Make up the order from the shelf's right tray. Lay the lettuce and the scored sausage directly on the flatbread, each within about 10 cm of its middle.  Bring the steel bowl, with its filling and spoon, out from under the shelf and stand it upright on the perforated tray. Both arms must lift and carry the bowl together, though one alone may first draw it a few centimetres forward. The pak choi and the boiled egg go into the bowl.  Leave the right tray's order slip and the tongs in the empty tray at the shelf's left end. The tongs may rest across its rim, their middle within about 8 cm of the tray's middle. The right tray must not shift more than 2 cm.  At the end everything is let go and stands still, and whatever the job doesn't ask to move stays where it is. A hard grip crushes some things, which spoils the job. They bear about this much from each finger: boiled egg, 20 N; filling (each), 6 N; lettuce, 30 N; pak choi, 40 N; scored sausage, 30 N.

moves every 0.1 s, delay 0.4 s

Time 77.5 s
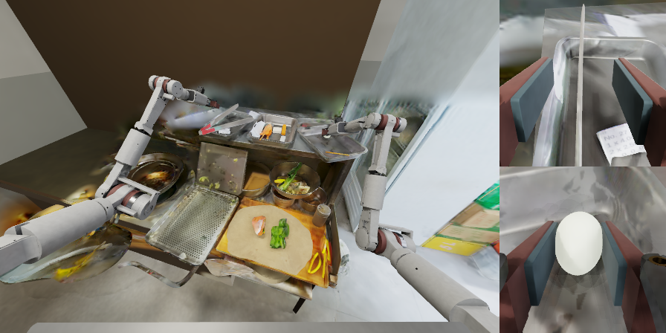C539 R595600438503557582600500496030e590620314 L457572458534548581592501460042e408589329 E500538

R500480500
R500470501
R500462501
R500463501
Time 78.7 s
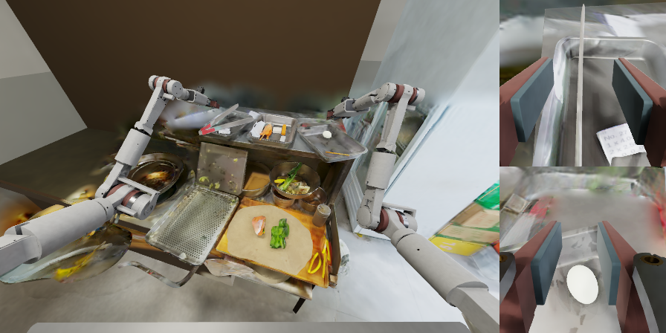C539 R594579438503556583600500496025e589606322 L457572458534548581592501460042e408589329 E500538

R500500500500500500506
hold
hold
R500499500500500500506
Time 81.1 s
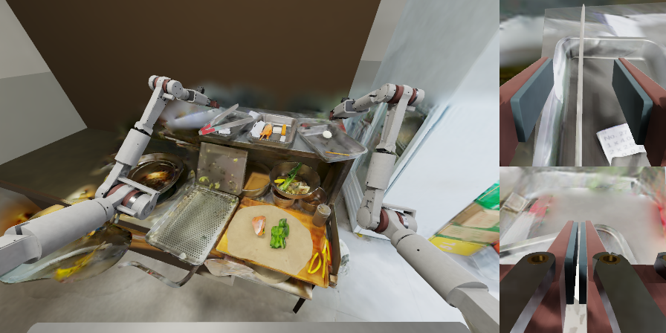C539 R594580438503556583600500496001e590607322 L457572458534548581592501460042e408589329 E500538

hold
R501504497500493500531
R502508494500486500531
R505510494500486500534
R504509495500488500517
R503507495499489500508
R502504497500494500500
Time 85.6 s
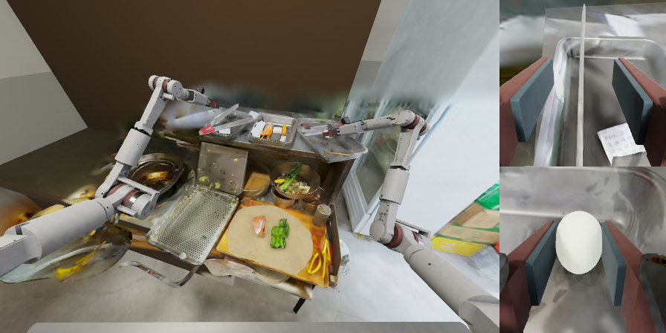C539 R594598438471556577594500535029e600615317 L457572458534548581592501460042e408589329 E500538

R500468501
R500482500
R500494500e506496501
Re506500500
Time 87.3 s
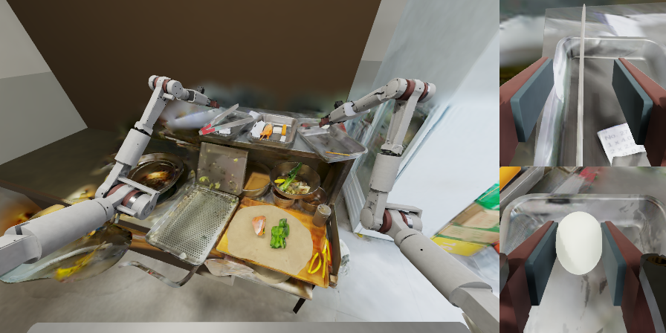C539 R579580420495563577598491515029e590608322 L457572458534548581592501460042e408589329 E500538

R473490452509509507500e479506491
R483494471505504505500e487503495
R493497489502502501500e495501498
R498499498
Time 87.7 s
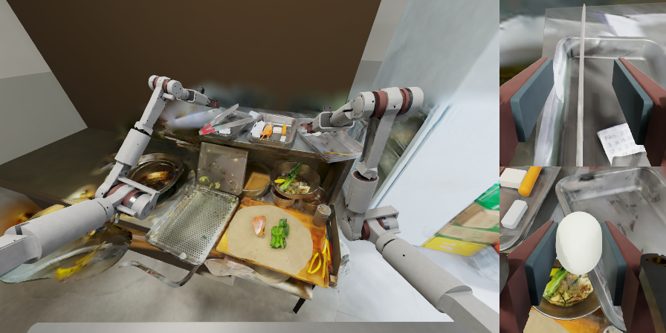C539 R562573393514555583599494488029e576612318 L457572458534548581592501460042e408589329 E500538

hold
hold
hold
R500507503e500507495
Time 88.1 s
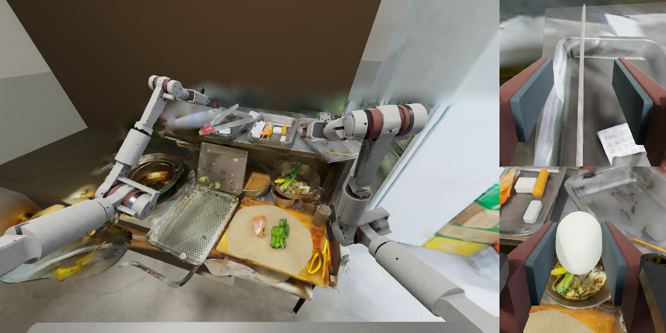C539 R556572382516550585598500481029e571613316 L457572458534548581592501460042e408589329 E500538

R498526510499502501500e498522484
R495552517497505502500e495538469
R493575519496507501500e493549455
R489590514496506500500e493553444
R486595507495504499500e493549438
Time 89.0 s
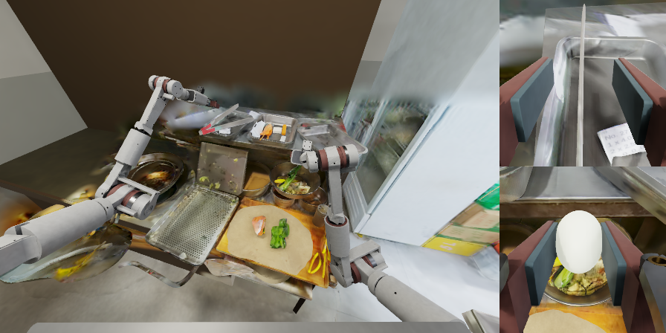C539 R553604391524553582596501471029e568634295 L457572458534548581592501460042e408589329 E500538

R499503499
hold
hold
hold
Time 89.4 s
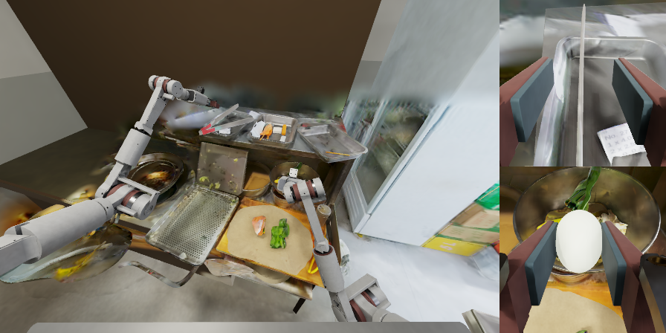C539 R548630389526556579595499469029e567646277 L457572458534548581592501460042e408589329 E500538

R503503506e502499502
R511514522499499499500e507500504
R523529539e513501505
R535541550499501499500e519501506
R543550554e522501507
R547553550e523501506
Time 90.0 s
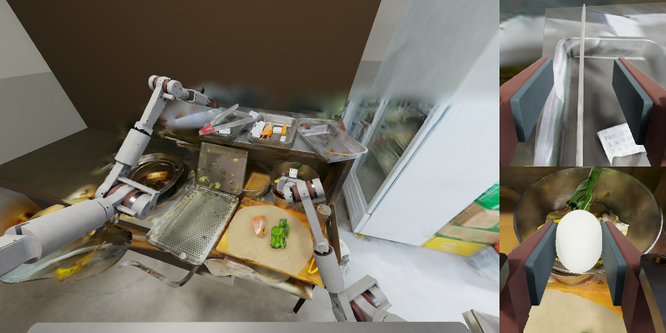C539 R548631391526556579595499470029e567646277 L457572458534548581592501460042e408589329 E500538

R547551541500501501500e522501505
R540542530500501502500e518501504
R527526517e511499503
R512510506e505499502
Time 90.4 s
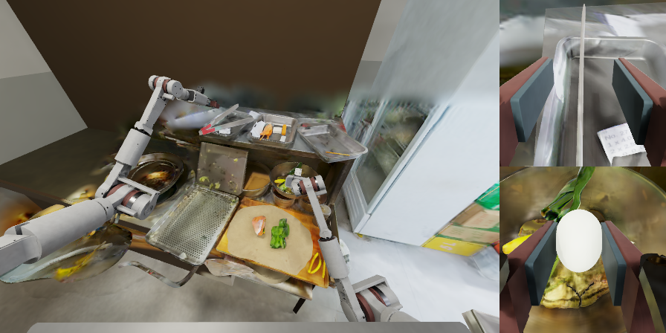C539 R562649413526556579595498470029e574646280 L457572458534548581592501460042e408589329 E500538

R502501501
hold
hold
hold
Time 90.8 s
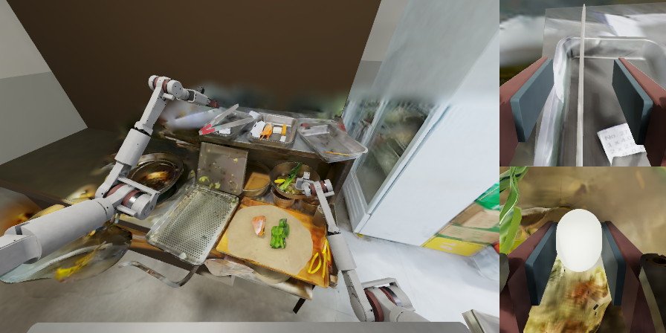C539 R576664424526556578595500469029e581647281 L457572458534548581592501460042e408589329 E500538

R500506501
R502513503
R502514502
R502512502
R500506501500501501515
R500502500500501500515
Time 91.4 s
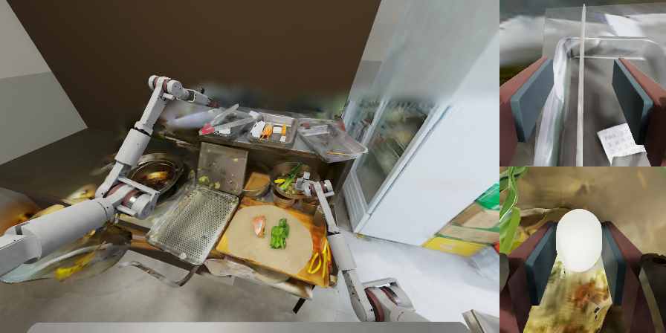C539 R576665424526556579595500469029e581647281 L457572458534548581592501460042e408589329 E500538

R500500500500500500512
hold
hold
hold
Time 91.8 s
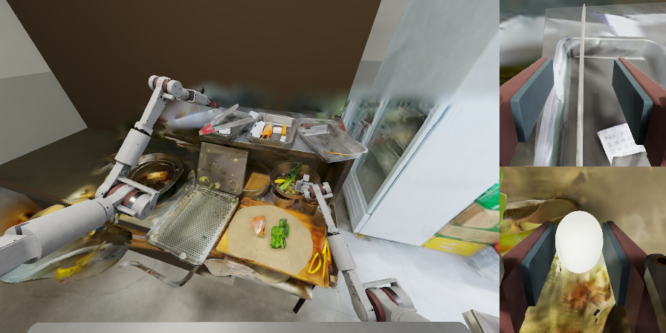C539 R577669425526556579595500468037e582647281 L457572458534548581592501460042e408589329 E500538

hold
R501490493
R503480486
R507473479501504503500
R510471473503507506500
R511474474505511508500
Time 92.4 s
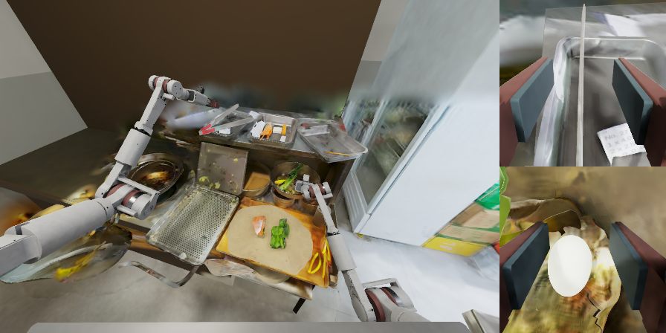C539 R577668425526556579595500468043e581647280 L457572458534548581592501460042e408589329 E500538

R512481476505514510500
R511483477505514511500
R512483476505514511500e493502491
R511484477505513510500e496501493
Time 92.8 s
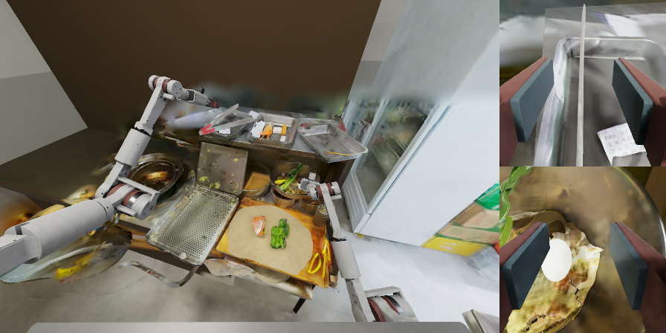C539 R580657415529555578592507461043e580649276 L457572458534548581592501460042e408589329 E500538

R511483479505512509500
R506491488503507506500
R500497497
hold
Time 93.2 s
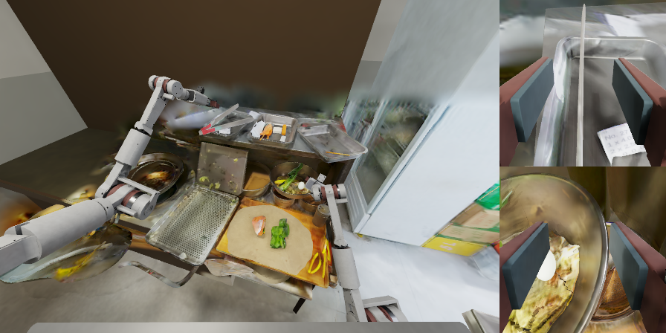C539 R586650405537555575579524444043e575650272 L457572458534548581592501460042e408589329 E500538

hold
hold
hold
L502500497e500501500
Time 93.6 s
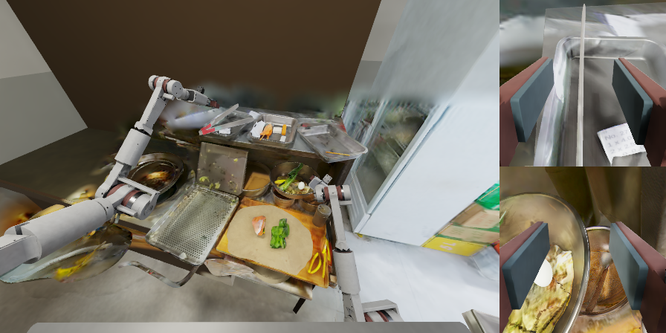C539 R588647401540555574572531438043e573650270 L457572458534548581592501460042e408590329 E500538

L506501486499502499500e499507498
L510503472498505499500e497515495
L513505460498507499500e496522492
L514507449497508499500e495527489
L514509441497508499500e494530487
L512509435498509499500e493531485
L509512433498509500500e493531484
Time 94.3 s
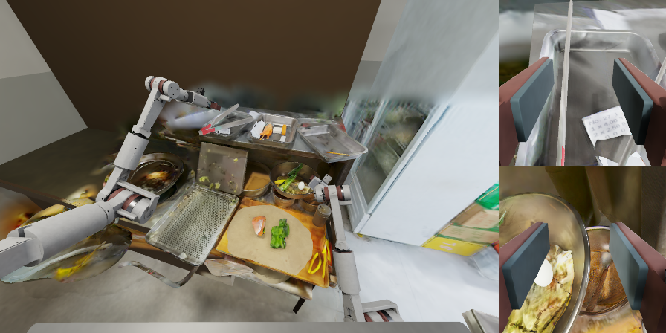C539 R588647401540555574572531438043e573650270 L460572450539549578590499456042e407594327 E500538

L505512437498508501500e494527484
L503510445499507501500e496522486
L501508458499506501500e497517489
L500505474500504500500e498510493
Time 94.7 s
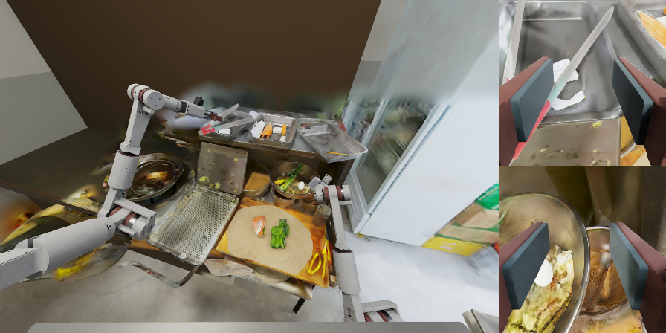C539 R588647401540555574572531438043e573650270 L465576424549551571584496445042e404606322 E500538

L500501490e499504497
L500501498
hold
hold
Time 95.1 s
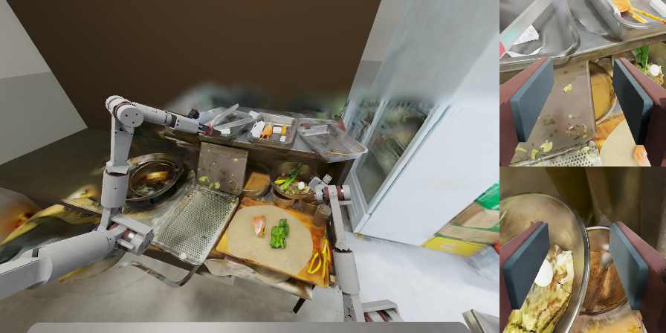C539 R588647401540555574572531438043e573650270 L466580403555554565578496437042e403614317 E500538

hold
L506510503499499500500e505505496
L523539507496497497500e517523483
L543573507494495494500e531543465
L557594501493494494500e539553450
L561596490493495495500e541549444
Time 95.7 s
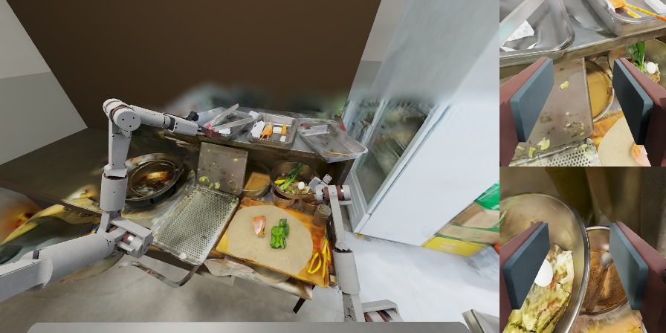C539 R588647401540555574572531438043e573650270 L466581402555553565578496437042e404618315 E500538

L554579482495496495500e536538448
L536549484497498497500e524524463
L515520492e510508485
L504503498
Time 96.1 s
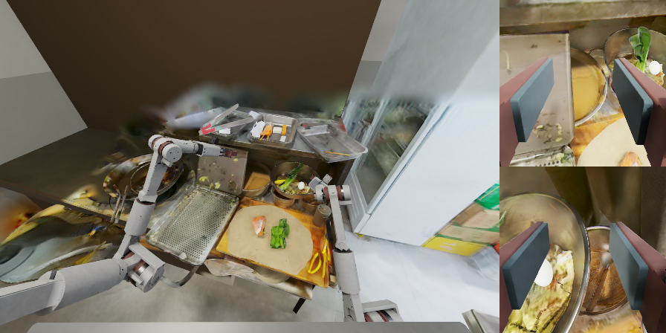C539 R588647401540555574572531438043e573650270 L484610405554553566582486444042e415632302 E500538

hold
hold
hold
L502501502500499499500e501499501
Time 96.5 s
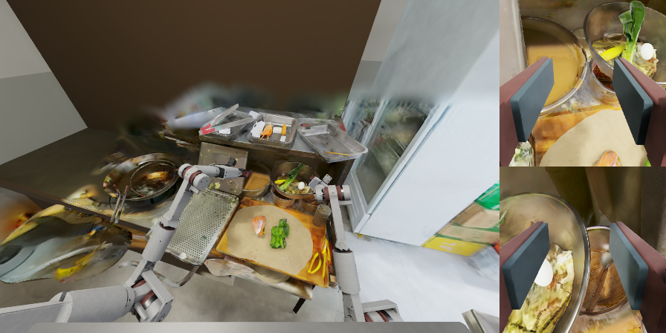C539 R588647401540555574572531438043e573650270 L497628400554554564582481447042e424642289 E500538

L508504509499498499500e503496504
L516510517497496498500e506492509
L523513524496494498500e509488513
L529517528496493498500e511485516
L533519531497492497500e512483517
L533522531498492498500e512482518
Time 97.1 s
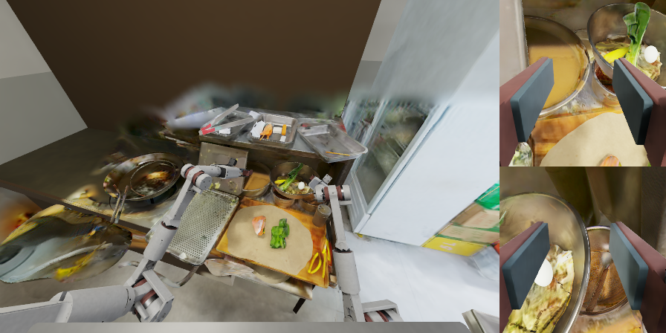C539 R588647401540555574572531438043e573650270 L498630403553554565584479450042e425641290 E500538

L532523530498493498500e513480519
L531523528499494498500e514478518
L527522526500494499500e514478517
L523521522500495499500e513479516
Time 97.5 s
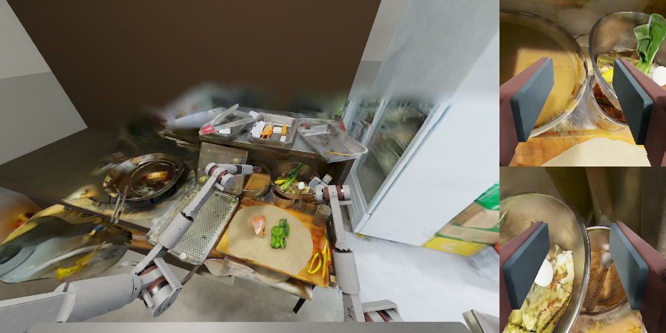C539 R588647401540555574572531438043e573650270 L510637416548555568588473461042e429635296 E500538

L519517518500496499500e512480514
L514515514e510483511
L510510510500498500500e508487508
L505506506e505492505
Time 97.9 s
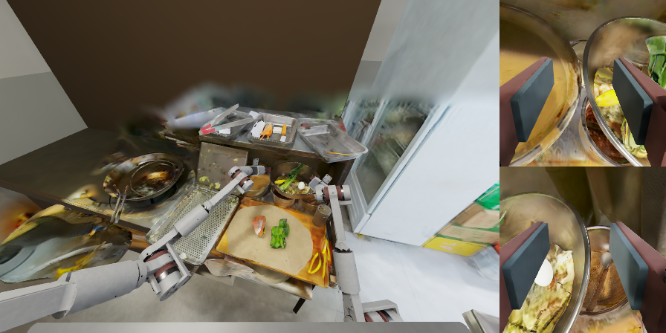C539 R588647401540555574572531438043e573650270 L523647428543555572590469470042e434627303 E500538

L503501502e502496502
hold
hold
hold
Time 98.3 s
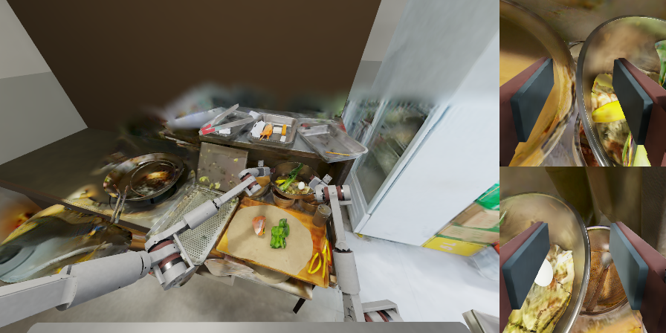C539 R588647401540555574572531438043e573650270 L528653433540555573591468474042e438621307 E500538

hold
R501506502 L501503502
R501511504 L503506503
R500511504 L503506503
R500511504e513501503 L503506502e491490511
R500513505e515502503 L503507503e489489513
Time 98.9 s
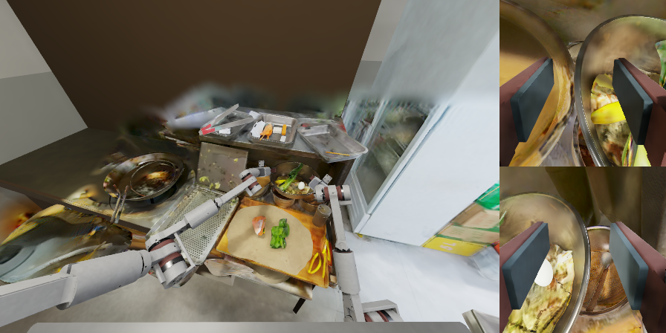C539 R588647401539555574572531438043e573650270 L528654433540555574591468474042e438620308 E500538

R502512505 L501507504
R501507503 L501504502
R501507503 L501504502
R500509503 L502505502e497493506
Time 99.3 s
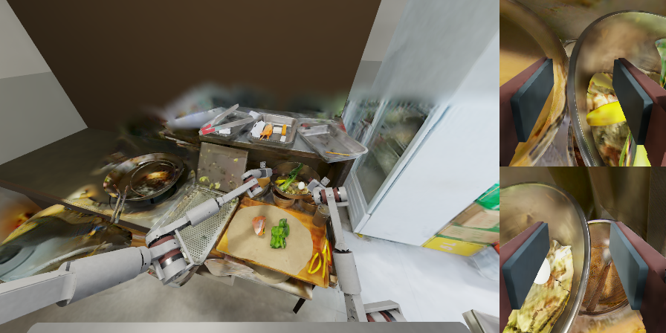C539 R588652403539555574572532438043e576651270 L530657434540555574591468474042e438618310 E500538

R500509503 L502506502e497493506
R500509503e508500502 L502504503
R501505502e509500503 L501502501
R501504502 L501502501
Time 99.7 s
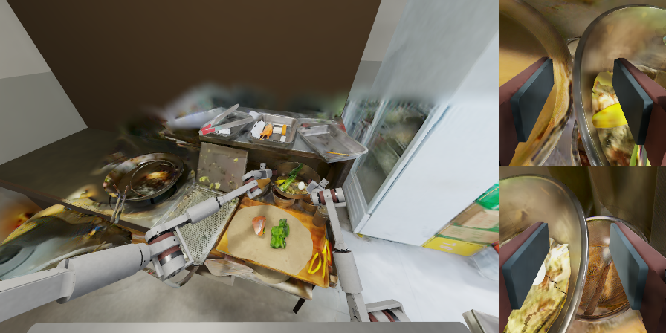C539 R588656405539555574572532438043e578651270 L531659435540555574591468474042e438615312 E500538

R500505503 L502503502
R500506502499500499500 L502504501
R501506502 L502503501
R500504502 L501503501
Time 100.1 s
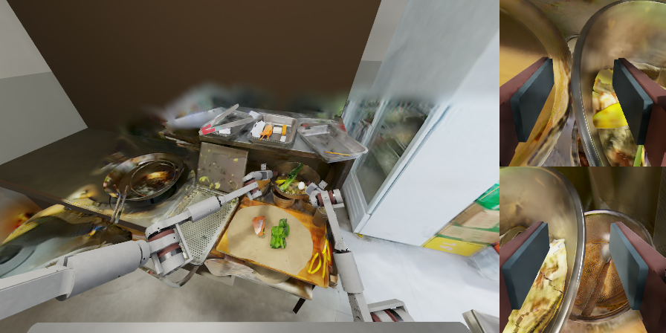C539 R588660405539555574572531438043e580652270 L531661436540555574591469474042e438613313 E500538

R500504502 L501502501
R500504502 L501502501
R500503501
R500502501 L501501501501500500500
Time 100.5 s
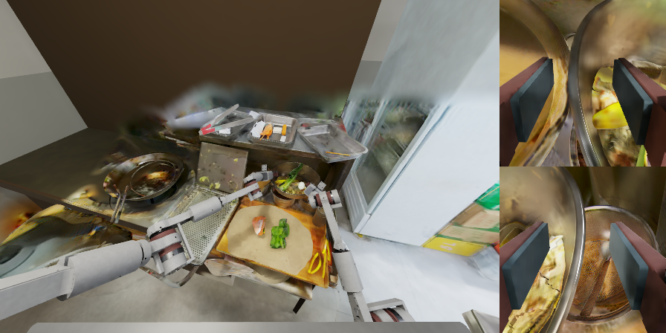C539 R588662406540556573572530438043e580652270 L532663436540555573591469473042e439613313 E500538

R501503501 L501502501
R501504502 L501503501e499495503
R500504502 L501502501e499494504
R500504501 L501501501
